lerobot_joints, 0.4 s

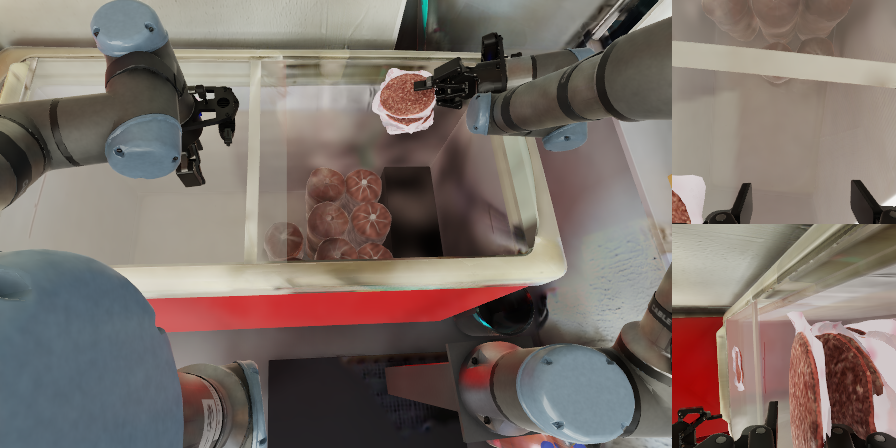R joints -96 -133 -108 -19 158 11, 605 -246 45, 16 92 -37, -7 -36 -93, 26. L joints -84 -93 -127 -50 90 92, 436 214 61, -1 0 -100, -100 -8 1, 70. Camera 56 41 722, 35 -10 -93, -10 -99 7
{"right_j1.pos": -95.8, "right_j2.pos": -132.8, "right_j3.pos": -108.2, "right_j4.pos": -18.8, "right_j5.pos": 158.0, "right_j6.pos": 10.8, "right_grip.pos": 30, "left_j1.pos": -83.8, "left_j2.pos": -93.3, "left_j3.pos": -126.7, "left_j4.pos": -50.2, "left_j5.pos": 90.1, "left_j6.pos": 91.7, "left_grip.pos": 80}

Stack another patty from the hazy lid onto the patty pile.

{"right_j1.pos": -95.4, "right_j2.pos": -126.1, "right_j3.pos": -108.6, "right_j4.pos": -28.6, "right_j5.pos": 145.0, "right_j6.pos": 7.9, "right_grip.pos": 29, "left_j1.pos": -83.8, "left_j2.pos": -93.3, "left_j3.pos": -126.7, "left_j4.pos": -50.2, "left_j5.pos": 90.1, "left_j6.pos": 91.7, "left_grip.pos": 80}
